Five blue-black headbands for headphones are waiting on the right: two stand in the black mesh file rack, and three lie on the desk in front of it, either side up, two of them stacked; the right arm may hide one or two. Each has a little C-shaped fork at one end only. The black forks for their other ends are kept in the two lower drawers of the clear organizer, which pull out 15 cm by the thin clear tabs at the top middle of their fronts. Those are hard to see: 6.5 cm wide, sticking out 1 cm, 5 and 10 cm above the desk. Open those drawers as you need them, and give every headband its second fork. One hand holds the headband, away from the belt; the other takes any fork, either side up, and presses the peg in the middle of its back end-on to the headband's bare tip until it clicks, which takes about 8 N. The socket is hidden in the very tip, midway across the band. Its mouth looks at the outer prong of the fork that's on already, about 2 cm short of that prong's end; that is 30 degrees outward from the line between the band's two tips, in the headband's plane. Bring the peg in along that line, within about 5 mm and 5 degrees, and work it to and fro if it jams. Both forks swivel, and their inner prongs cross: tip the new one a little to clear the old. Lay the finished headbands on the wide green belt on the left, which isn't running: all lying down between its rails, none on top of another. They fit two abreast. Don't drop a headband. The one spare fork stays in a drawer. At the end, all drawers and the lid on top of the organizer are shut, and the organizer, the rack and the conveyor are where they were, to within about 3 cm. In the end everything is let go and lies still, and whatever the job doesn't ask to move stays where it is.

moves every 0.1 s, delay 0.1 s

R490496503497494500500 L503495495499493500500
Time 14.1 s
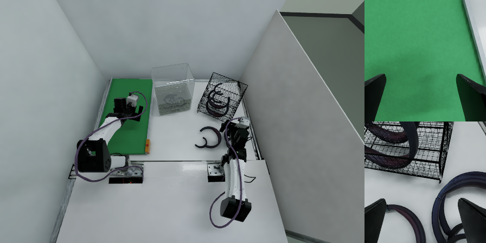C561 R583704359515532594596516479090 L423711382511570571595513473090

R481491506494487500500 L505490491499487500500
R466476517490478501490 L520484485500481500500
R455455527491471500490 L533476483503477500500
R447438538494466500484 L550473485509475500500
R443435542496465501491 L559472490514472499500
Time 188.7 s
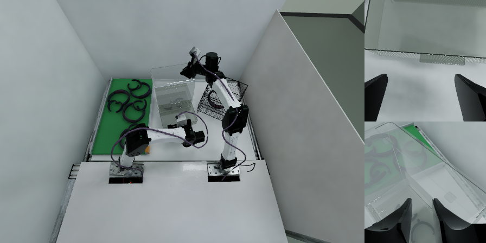C561 R502655426412518545546501589024 L502712352474545585596501529089

R511610480460504487500 L518505528519506503500
R512627473453503485500 L504488539514503499500
R514645465445502483500 L495483543511502500500
R514643465445502483500 L493478543509502501500
R514642464445502484500 L495475542509502500500
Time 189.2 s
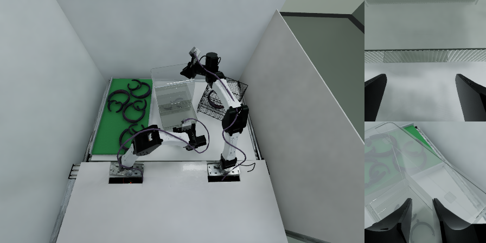C561 R502655425412518545545500589024 L505720362478538590597500524089

R513641464445502484500 L495476547509502501500
R513641464445502484500 L491479552508502502500
R513639464446502484500 L485483560507501502500
R513639464446502484500 L483486564506500502500
R513639464446502484500 L482485561505499502500
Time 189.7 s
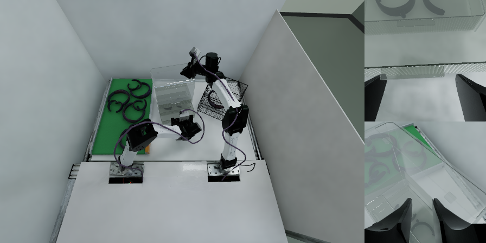C561 R502655425412518545545500589024 L501719380480536591598501521089

R513639464446502484500 L483485557505498502500
R513639464446502484500 L484488548505497502500
R513639464446502484500 L485491541505497502500
R509635453441499486500 L477494538505492503500
R505632442437496487500 L468496537505488504500
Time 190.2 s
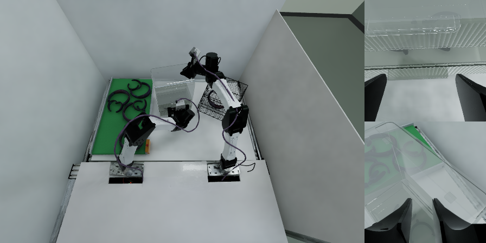C561 R502655425412518544545500589024 L495717396479534592598501522089

R502629434435493489500 L461498534505485504500
R499625427432490490500 L457499529505484504500
R501629438436493488500 L460498523504485502500
R504632449441496487500 L460498520504485502500
R511637465446502484500 L486494499503492501500
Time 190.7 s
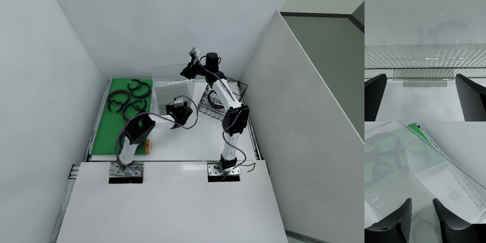C561 R502655424412519543544501590025 L493718399477533591597502524089

R517643478449507482500 L510491478503499500500
R517641478450507482500 L509491479
R516642476449506483500 L506491482503499501500
R516641475449506483500 L501490488503497501500
R516640475449506483500 L492490494503495501500
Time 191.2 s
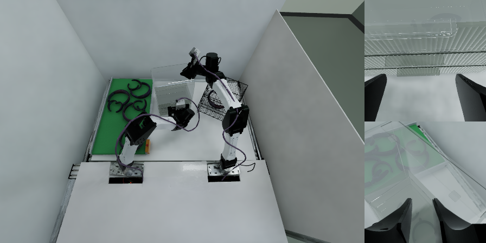C561 R502655424412519543544501590024 L497718395480534592598502520089

R516640475450506483500 L490489497503495500500
R516640475449506483500 L491488497503495500500
R516640475449506483500 L492489498503495500500
R516639476450506483500 L494491499503496500500
R516640475449506483500 L496496499
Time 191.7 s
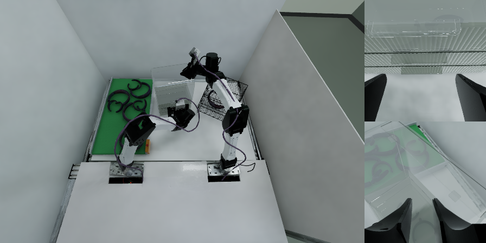C561 R502655424412519543544501590024 L495716394476532592597501525089

R516640475449506483500
R516640475449506483500
R516640475449506483500
R516639475449506483500
R516640475449506483500
R516640475449506483500
R516639474450506483500
R516640475449506483500
R516639475450506483500 L504513502500502500500
R516640476450506483500 L506525504
